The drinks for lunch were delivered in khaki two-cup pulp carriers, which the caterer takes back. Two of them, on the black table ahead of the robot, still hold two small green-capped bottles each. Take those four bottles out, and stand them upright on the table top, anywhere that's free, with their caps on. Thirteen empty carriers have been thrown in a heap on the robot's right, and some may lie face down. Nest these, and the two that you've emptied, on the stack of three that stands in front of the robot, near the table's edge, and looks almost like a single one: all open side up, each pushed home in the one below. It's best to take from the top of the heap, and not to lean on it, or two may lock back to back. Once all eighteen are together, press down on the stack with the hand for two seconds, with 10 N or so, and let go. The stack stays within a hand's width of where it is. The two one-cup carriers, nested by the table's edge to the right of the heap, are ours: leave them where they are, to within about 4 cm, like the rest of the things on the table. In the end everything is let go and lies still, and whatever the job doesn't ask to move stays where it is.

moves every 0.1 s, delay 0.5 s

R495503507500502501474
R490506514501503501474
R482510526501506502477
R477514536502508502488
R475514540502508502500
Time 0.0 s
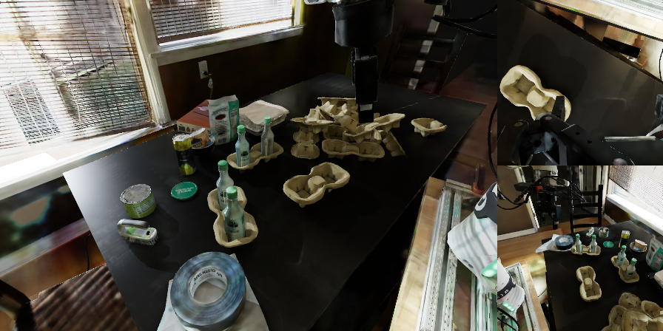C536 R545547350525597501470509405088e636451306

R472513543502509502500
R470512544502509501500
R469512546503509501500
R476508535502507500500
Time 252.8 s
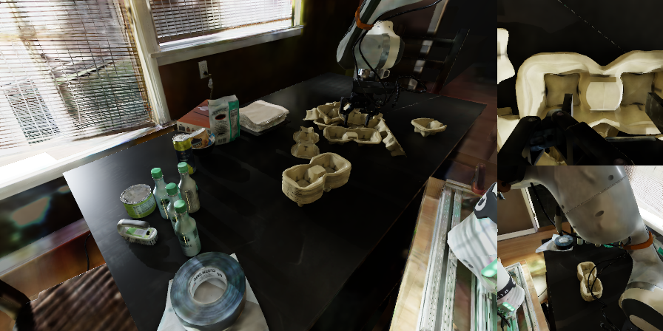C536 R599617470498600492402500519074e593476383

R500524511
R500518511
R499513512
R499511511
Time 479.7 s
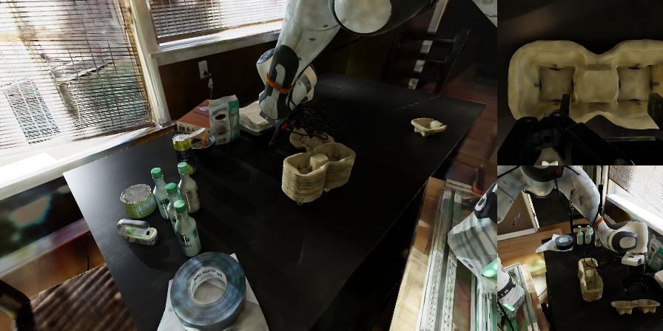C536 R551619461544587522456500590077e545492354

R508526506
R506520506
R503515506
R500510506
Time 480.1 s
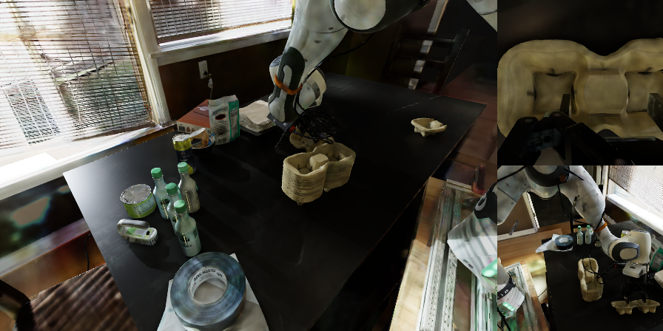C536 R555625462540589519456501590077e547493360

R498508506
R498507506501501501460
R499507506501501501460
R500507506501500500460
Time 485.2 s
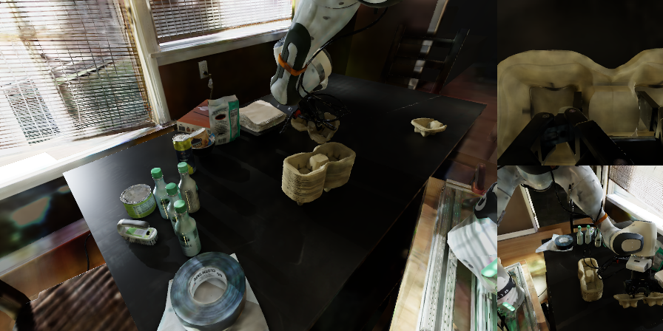C536 R557610463541589519451504587057e551483355

R495474460479478505490
R495477457479477505490
R495479454479477506490
R495479452479477506490
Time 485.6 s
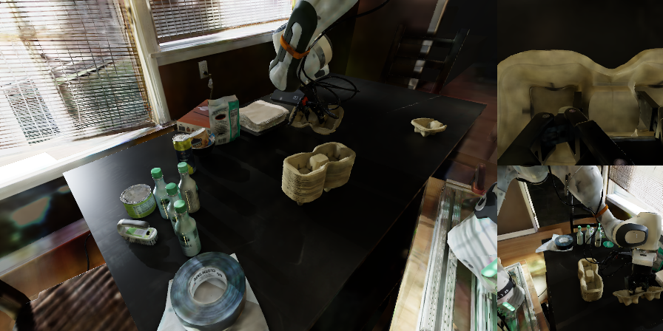C536 R556602459540591512438517577057e555478354

R495482450480477507490
R495484449480477507490
R495487447481477508490
R495490446481477508490
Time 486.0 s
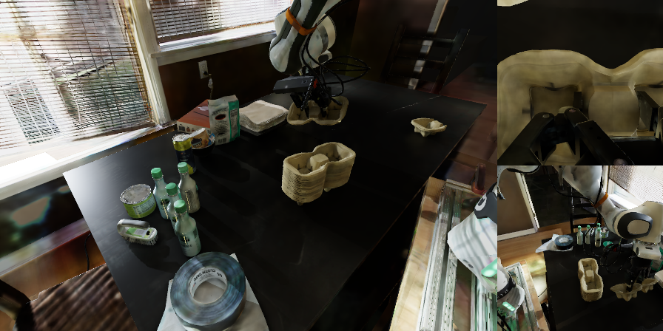C536 R554594451537593502422529556057e563470353

R496493446481477509490
R496494446481476509490
R496495448482477510490
R496495450482477511490
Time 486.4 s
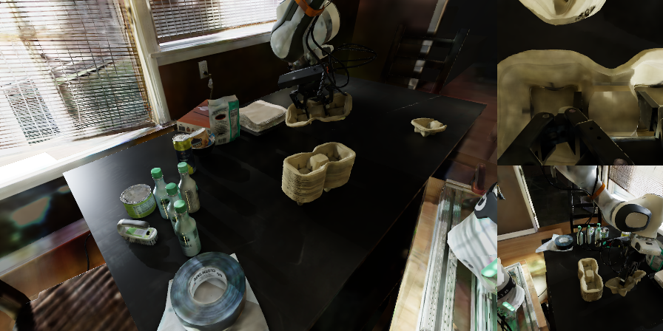C536 R553591442534594494413534536057e568464352

R495495452482478512490
R495495453482478513490
R493494447482479513490
R491493442483480513490
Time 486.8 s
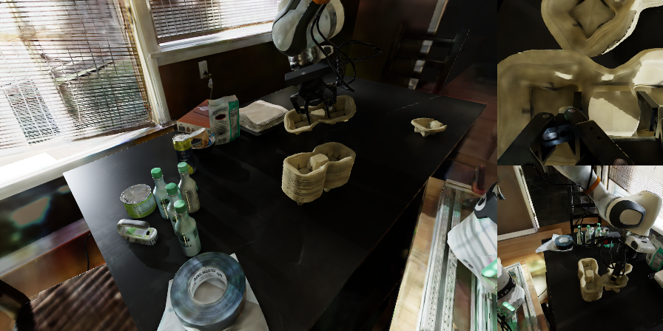C536 R551590430531594485406533510057e573460350

R492493450487486511490
R492492451487486512490
R493492452486485513490
R495493460488488512490
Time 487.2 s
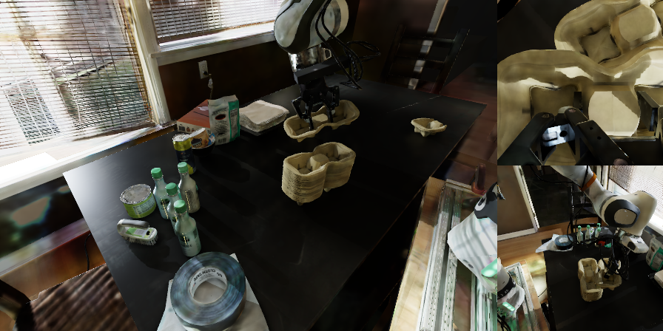C536 R550589419528593477405524481057e578457349

R496500465490490510490
R496506469491492509490
R496510471492493508490
R496510475493495507490
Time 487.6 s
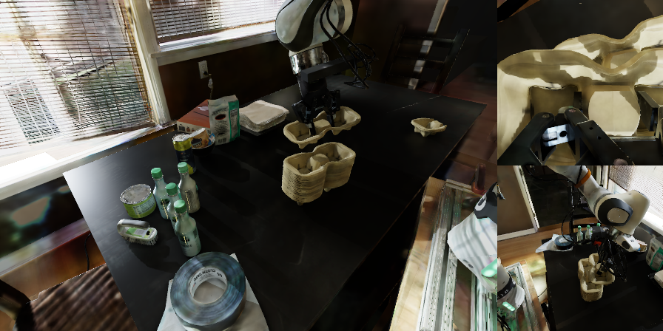C536 R549588410526592471407516466057e581455347

R496511481495497506490
R496512486497498505490
R496513489498499505490
R496515491498499505490
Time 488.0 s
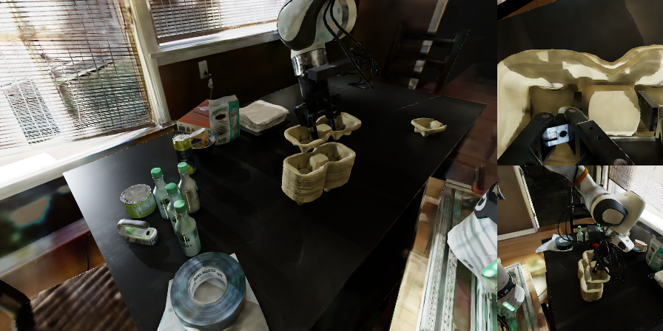C536 R548589403524591466411506455057e583454346

R496516491498499504490
R496515491499499504490
R496512492499499504490
R496509492499500504490
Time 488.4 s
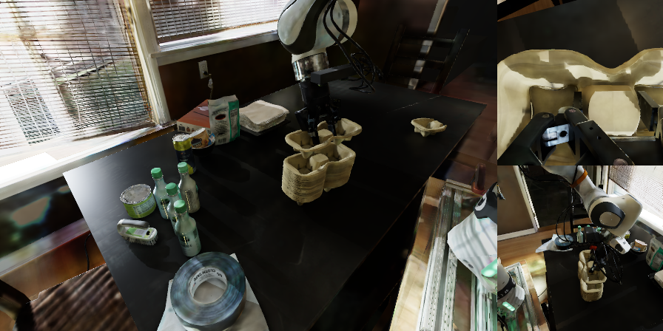C536 R548591400523590464412504453057e582454346

R496506492499500504490
R496505492499500504490
R496505492499500504490
R496505492498500504490
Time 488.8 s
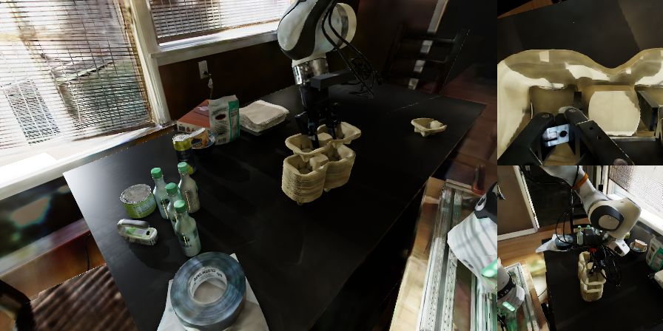C536 R548593400523590464412503452057e581455347

R497504492499500503490
R499502495
R499501497
R499499498
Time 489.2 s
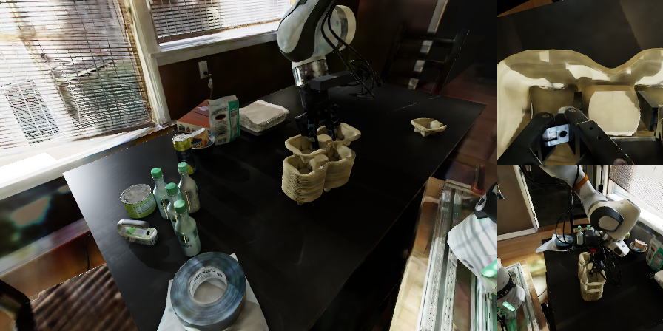C536 R548594400522590464412503453057e581455347

R499498499
R500497500
R500497500
R500497500
